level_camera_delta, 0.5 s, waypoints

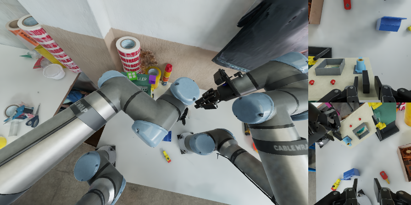R 263 435 177, -54 84 -11, 41 37 84, 33. L 44 505 121, -17 99 0, 1 0 -100, 33. Camera 762, 7 92 38, 100 -7 0

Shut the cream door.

R500500500500500500501 L499503500500500500467
